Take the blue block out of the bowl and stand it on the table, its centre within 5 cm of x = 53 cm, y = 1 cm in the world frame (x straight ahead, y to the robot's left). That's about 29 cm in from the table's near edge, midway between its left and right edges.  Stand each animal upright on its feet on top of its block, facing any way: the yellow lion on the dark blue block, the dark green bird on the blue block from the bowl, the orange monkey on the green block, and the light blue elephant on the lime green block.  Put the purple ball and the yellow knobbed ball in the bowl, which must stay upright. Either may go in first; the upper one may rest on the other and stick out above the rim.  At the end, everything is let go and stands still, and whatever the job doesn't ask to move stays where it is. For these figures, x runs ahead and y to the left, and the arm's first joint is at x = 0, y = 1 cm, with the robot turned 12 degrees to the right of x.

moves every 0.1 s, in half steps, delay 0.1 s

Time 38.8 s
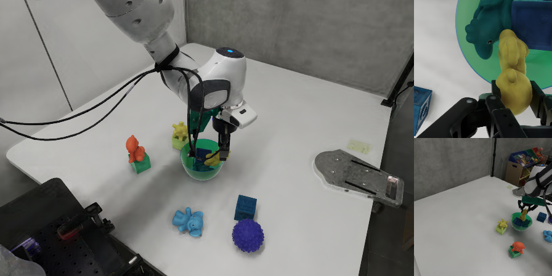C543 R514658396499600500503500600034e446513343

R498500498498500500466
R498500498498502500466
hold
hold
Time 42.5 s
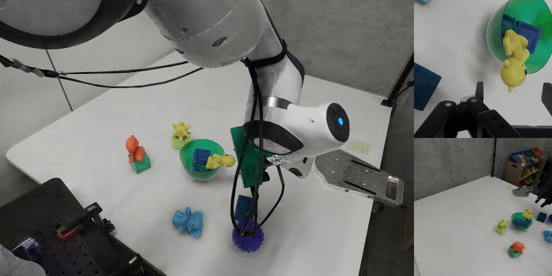C543 R524642375461578549481441578064e469509309

R523528532536500519500
R521528533526500509500
R517524533517502503500
R509520537512502500500
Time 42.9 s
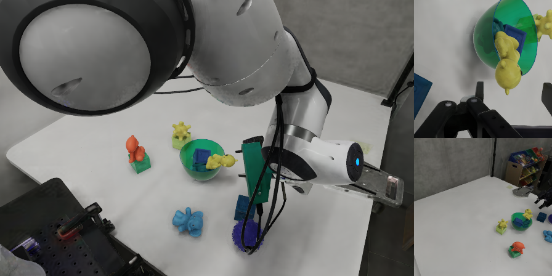C543 R524645377452565559487429569064e476518306

R507518535510502498500
R511518526508502498500
R514518520507504496500
R515518515507504496500
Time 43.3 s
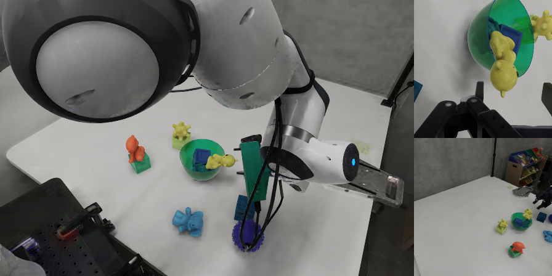C543 R523646379451564560487427567064e477519306

R515518515507504496500
R517518515507504496500
R517518515506504497500
R514516511506502497500
R512514508
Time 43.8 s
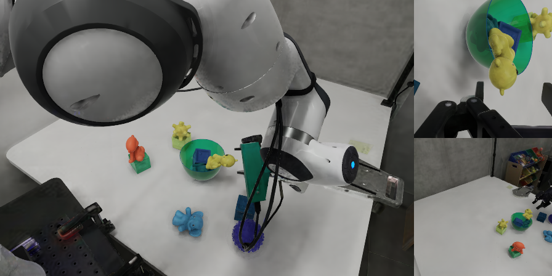C543 R524647380452563561487426566064e477520306

R509508506
R507502503
hold
R500496498
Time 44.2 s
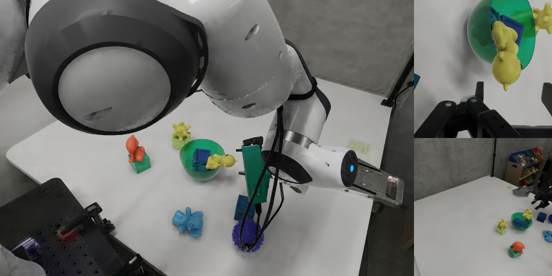C543 R525648382453562562487425565064e478522306

R500496498
R497498496
R497498496
R497498496
R495498497
R496498499
R496498499
R496498499
R495498497
R495498497
R495498497
R495498497
R497498496
R498498498
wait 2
R489506506498502500500
R476516515
R469528527
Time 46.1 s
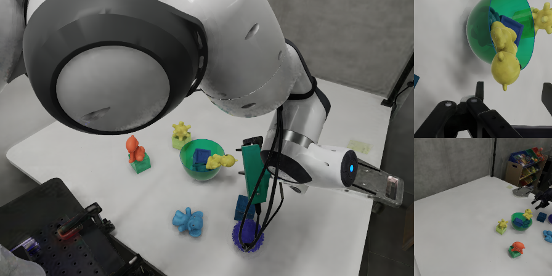C543 R525648382453562562487425565064e478522306

R466532533
R472534534498502500500
R481530528
R489528527
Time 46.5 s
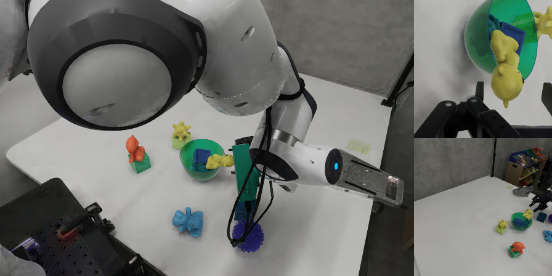C543 R519651385453563562488426566064e478522307

R493528526
R496528523
R496530523
R498530523
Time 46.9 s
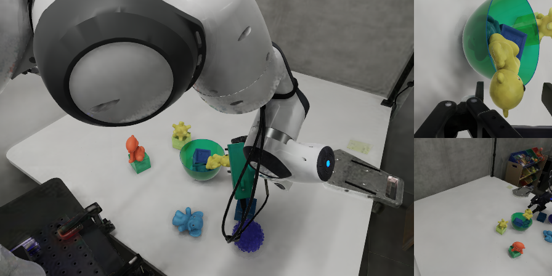C543 R517653387453563561487426567064e477522309

R496530523
R497530525
R500526522
R503522518
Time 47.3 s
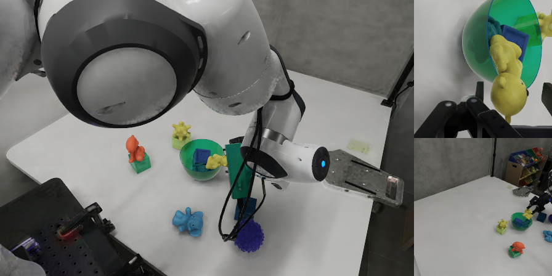C543 R516655388453563561488427567064e478523310

R505518515
R507518515
R507516513
R507516513
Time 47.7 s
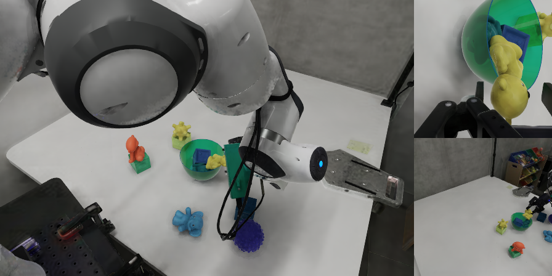C543 R515656389453563561488426567064e478524310

R508512511
R509508506
R509504502
R506502499
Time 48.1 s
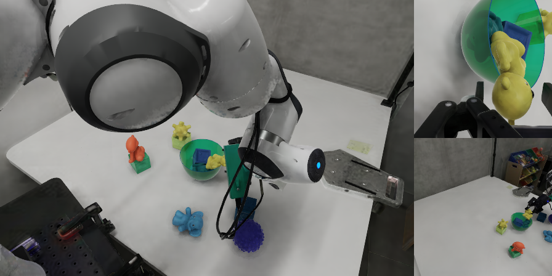C543 R516657391453563562488426566064e478526311

R504500497
hold
R498498498
R496496499
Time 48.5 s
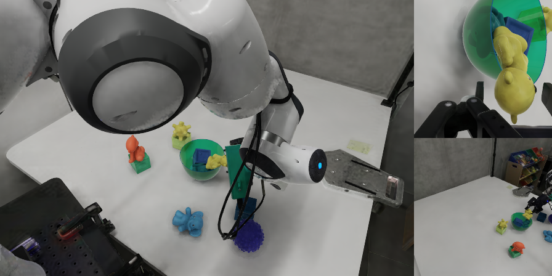C543 R517658391454563562488426566064e479526311

R496496499
R496496499
R495496497
R495496497
R495496497
R496496499
R498496498
R498496498
hold
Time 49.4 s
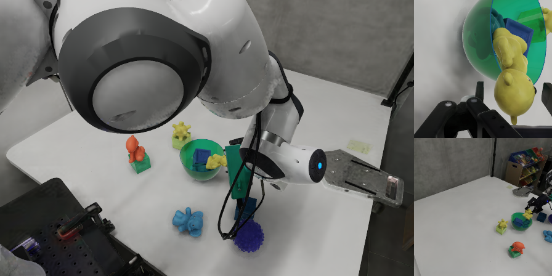C543 R517658391453563562488426566064e479526311

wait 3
R500498498500502500460
R500498498500502500460
R500498498500500500460
R498498498500500500460
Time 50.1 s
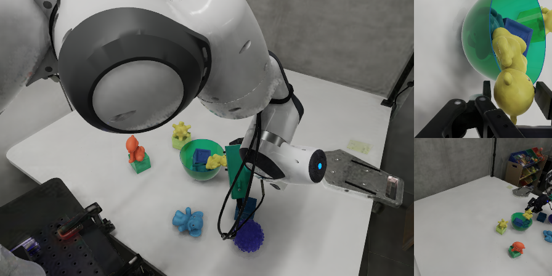C543 R517658391453563562488426566046e479526311

R498498498500500500460
R498498498500500500466
R498498498500500500466
R498500498500500500466
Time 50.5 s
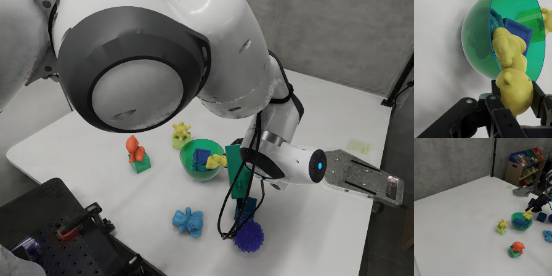C543 R517657391453563562488426566034e478526311

hold
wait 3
R502480500
R502458500
R505448495501494485490
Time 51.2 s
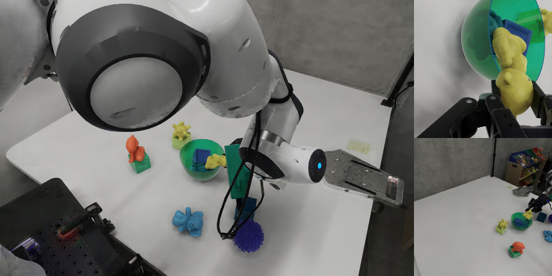C543 R516657391453563562488426566034e478525311

R504444489500488471490
R506452478500480459490
R508462470499476451490
R508472466496474450490
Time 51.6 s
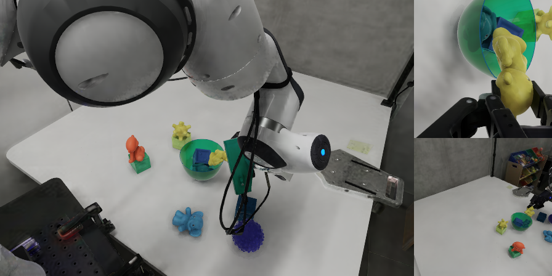C543 R519649389458567561475427564034e474518310

R507480462494472448490
R508484460492468449490
R510486459492466449490
R513488461490466451490
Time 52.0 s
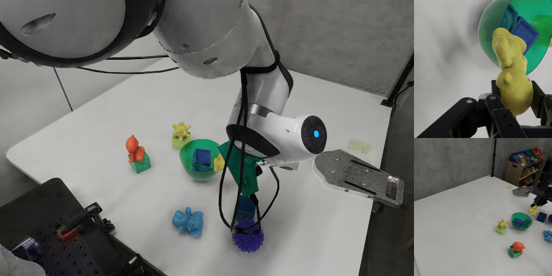C543 R521646383469577556450437559034e469509309

R515490460490466451490
R517490460488464451490
R517492460486462452490
R519492462487462454490
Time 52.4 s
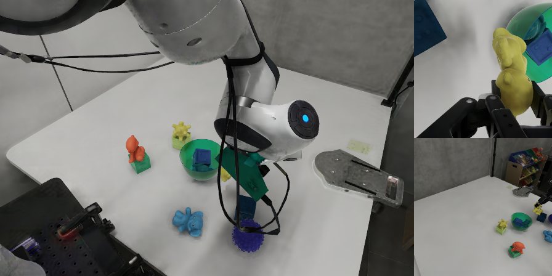C543 R523645377479585548428453552034e465504309

R519492462485462454490
R521494461483460454490
R521496461483460454490
R523500463481460457490
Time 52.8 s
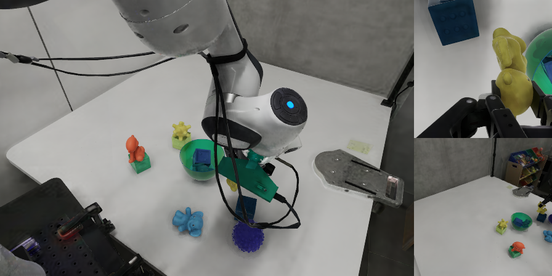C543 R526644370491591540412474540034e461501309

R523502463480460459490
R520500476486470470490
R517504484486472472490
R518508488487472474490
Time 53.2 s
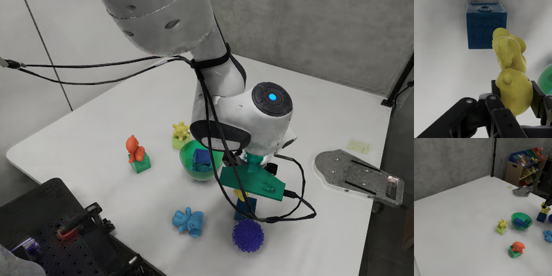C543 R528645364501595531404492526034e459499310

R518510490485474474490
R516508497488478480490
R513510504493484485490
R514514507496488489490
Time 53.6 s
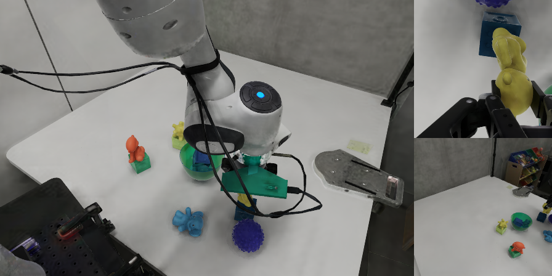C543 R528647361506596526401502516034e459499311

R514518507496490491490
R514522511496492491490
R515522513496494493490
R515520515498494492490
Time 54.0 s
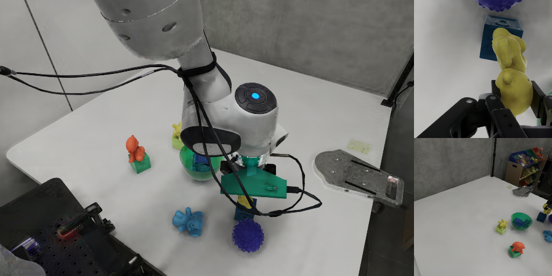C543 R528648360508597525401505513034e459499311

R517516515499494494490
R517512515499494494490
R518510517499496494490
R518508517499496494490
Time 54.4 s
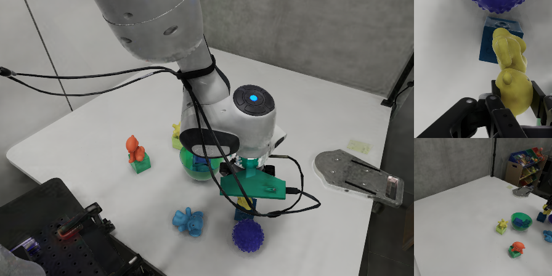C543 R528649360508597524401505512034e459500312

R517508515
R515508513
R512506510
R509504506
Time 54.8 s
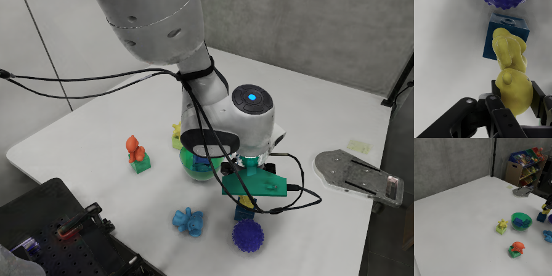C543 R529650362510597524401508510034e460501313

R504500501
hold
hold
hold
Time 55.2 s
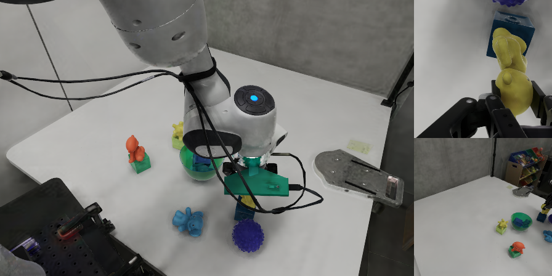C543 R530650362510596524401508510034e461502313

R496498499
R496498501
R496498501
R498498498
hold
R498498498
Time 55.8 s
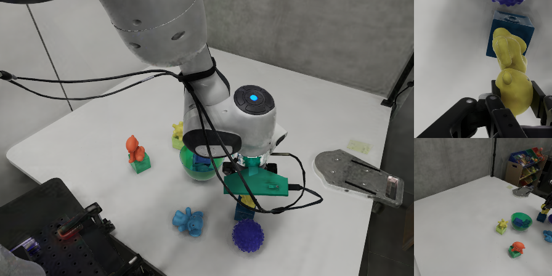C543 R530650362510596524401508511034e461502313

hold
R498498498
R498498498
R498498498
R498498498
R498498498
R498508498
R497516496502500500490
R497520496
R500524498
R500528500504500497490
R502530502
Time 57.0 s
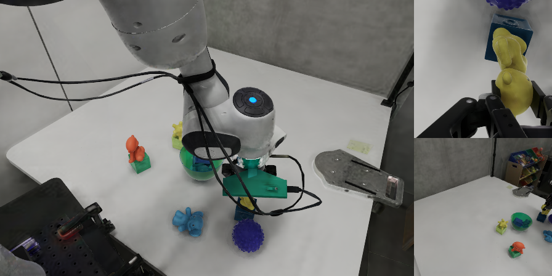C543 R530652362510597524401508511034e461502313

R502528502
R502526502
R505524503
R505520505
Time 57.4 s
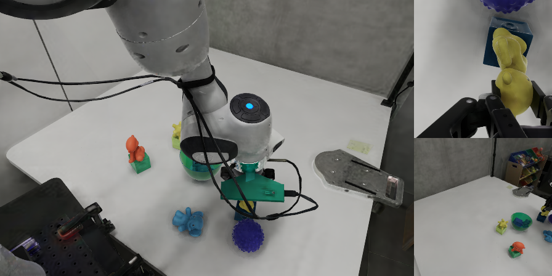C543 R529654361511596524401508512034e463504313

R507516505
R507512505504496497490
R509510506506496497490
R509510506504496499490
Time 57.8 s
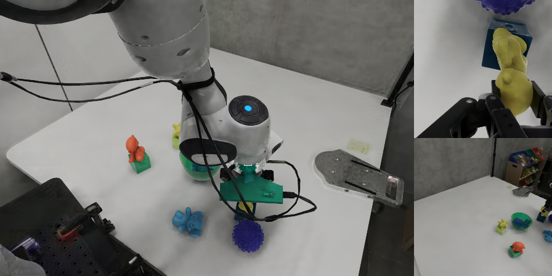C543 R529655361511596524401508512034e464505313

R507510505
R509510502
R507508505
R505504505
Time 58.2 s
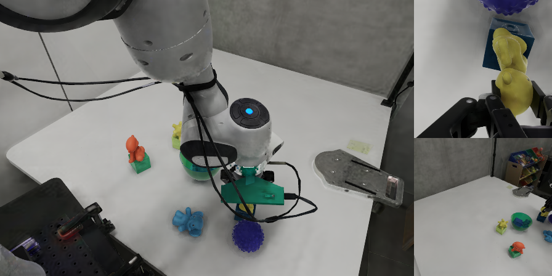C543 R530656361511596525401508511034e465505312

R503502506
R501500504
hold
hold
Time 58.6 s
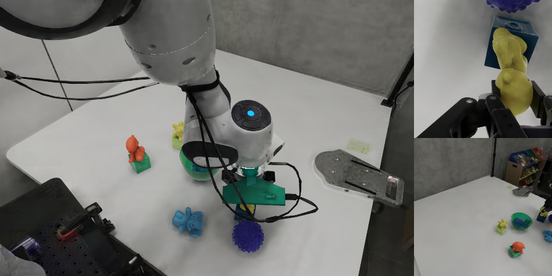C543 R530657362511596526401508511034e466506312

hold
hold
R500498498500500498540
R500496498500500498540
R495478493500500500540
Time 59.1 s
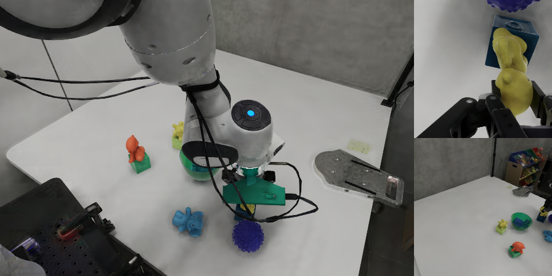C543 R531657362511596526401509511038e466506312

R491462487500500500534
R486426478500500500525
R479396467500500502516
R452380485497498505507
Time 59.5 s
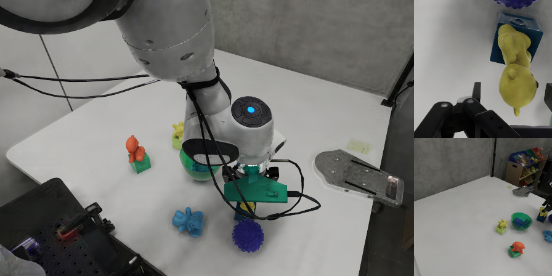C543 R532653362513596526401511511073e464504311

R426374506494494509500
R410406532492494512500
R402438552490496512500
R405470557490496510500
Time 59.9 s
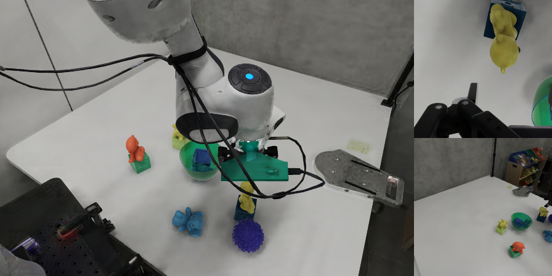C543 R527638366511596527401509507076e454495310

R427488535490498510500
R437500531490500510500
R441504534490500510500
R439508545490498510500
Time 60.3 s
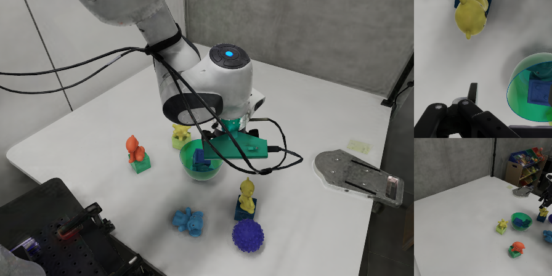C543 R516637376507597525400506504076e448493315

R452506536491498508500
R456514543491498508500
R459522549489500508500
R457530559489498508500
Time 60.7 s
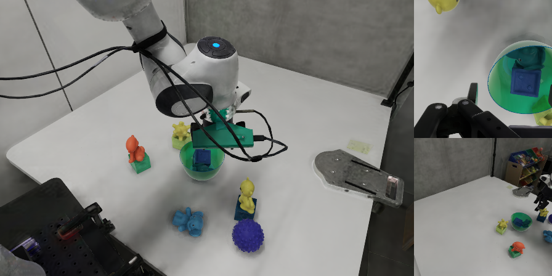C543 R508638384504597524400504500076e446493318

R468526545491500508500
R468534545491500508500
R473538540489500508500
R475540540489500508500
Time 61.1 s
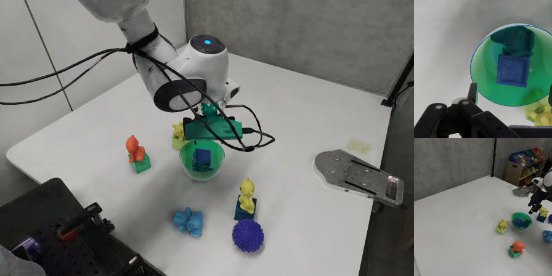C543 R502641393501598522400502498076e446496323

R483530528491500506500
R490532520491500506500
R494532511491502504500
R496532509491502504500
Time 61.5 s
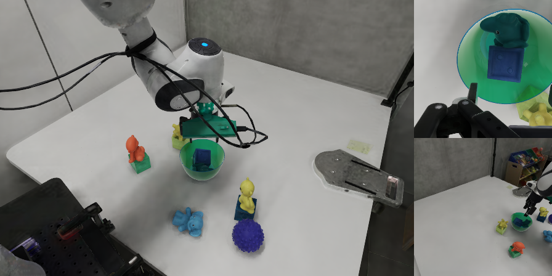C543 R499646399499598521400499496076e447499328

R495532507491502504500
R495526505493502504500
R498524502493502504500
R500522500492502502500
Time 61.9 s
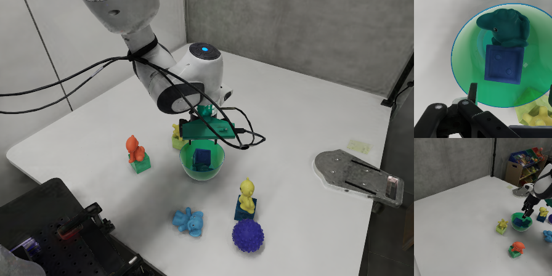C543 R498650401497598520400498495076e448502330

R502522498492502502500
R502522498492504502500
R502520498494504501500
R503514495494504501500
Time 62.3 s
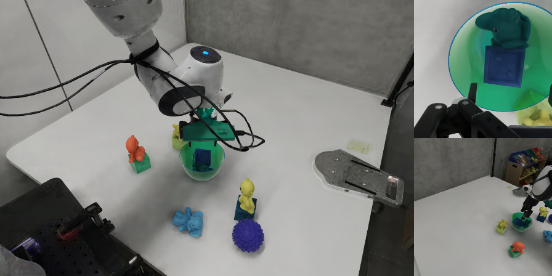C543 R498652401497598519400498495076e449504331

R503508495494504501500
R503504495494504499500
R503502495494504499500
R503504493494504499500
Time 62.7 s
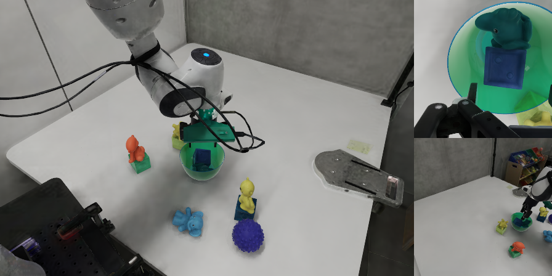C543 R498653402497598519400497495076e450505332

R501504494
R499502496
hold
hold
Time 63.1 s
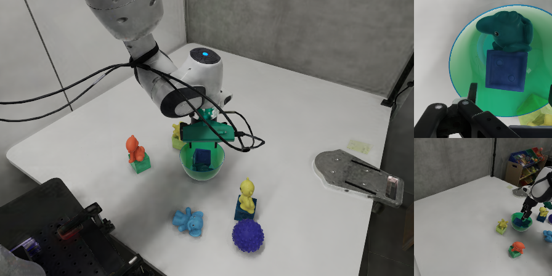C543 R498654401497598517400498497076e449505333

hold
hold
hold
hold
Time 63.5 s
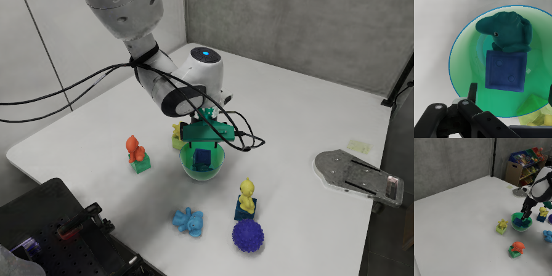C543 R498654401497599516400498497076e449505333

R498518502500498502500
R497534507500496502500
R496552509502494500500
R496560513502494500500
R497558517504492499500
R502546518504494497500
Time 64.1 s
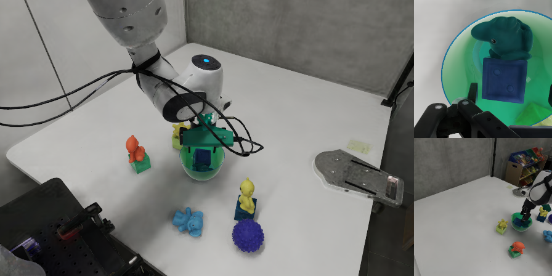C543 R497660401495599515400496496076e451509335

R504536520506494497500
R505528517506494497500
R505524517506496497500
R505524515506496497500
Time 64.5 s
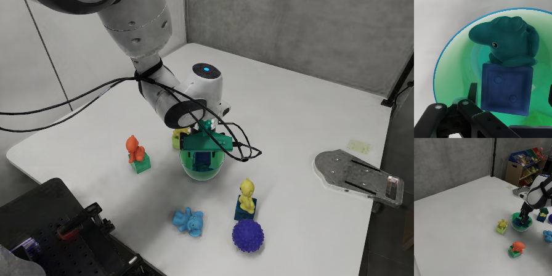C543 R496665402495599514400495495076e453513337

R503522516507496496500
R503522514507496496500
R501522514507496496500
R502516512506496497500
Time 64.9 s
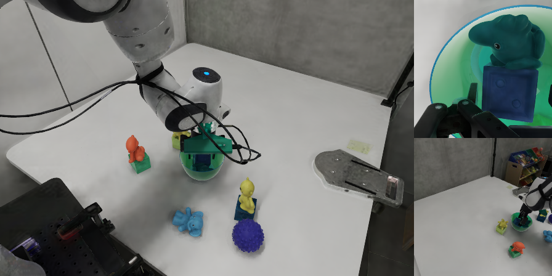C543 R496668402495599514400496495076e454515338

R504510511506496497500
R504504511506496497500
R504502511506496497500
R504502509506496497500
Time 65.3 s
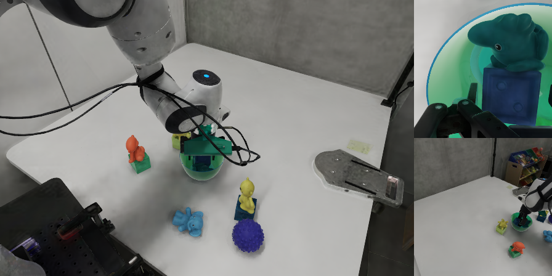C543 R497670403495599514400496495076e454517339

R502502508506496497500
R501502504
hold
hold
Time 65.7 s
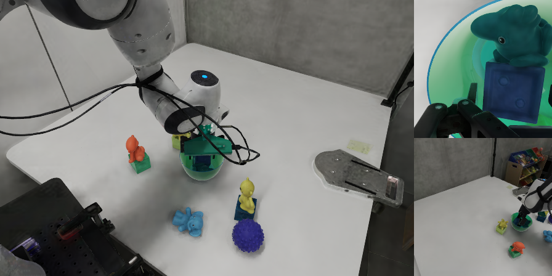C543 R497670404497599516400498493076e455517339

R501498496
hold
R498498498
R496498499
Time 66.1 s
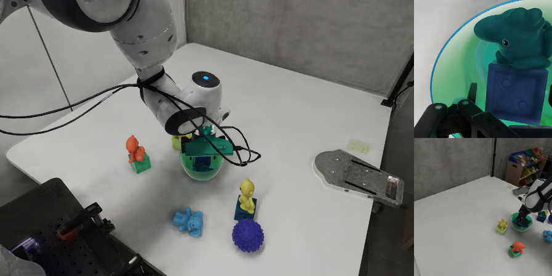C543 R497670404496599517400498493076e456518339

R496498499
R496498499
hold
hold
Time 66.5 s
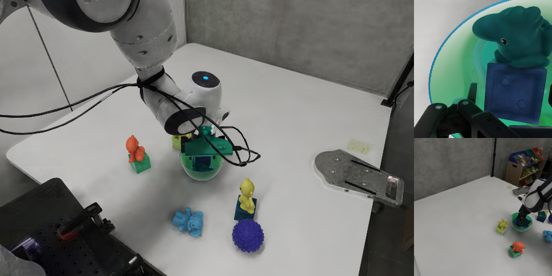C543 R497670404496598517400497493076e455518339

hold
hold
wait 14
R502500498500500500460
R502500498500500500460
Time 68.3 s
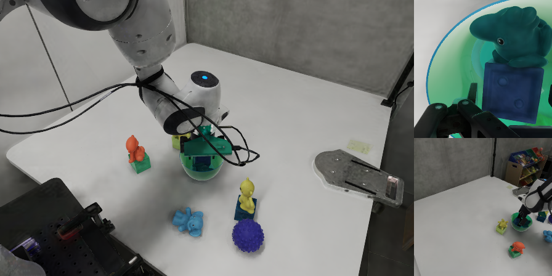C543 R497670404496598517400497493075e455517339

R502500500500500500460
R502500500500500500460
R500502500500500500460
R500502500498500500460
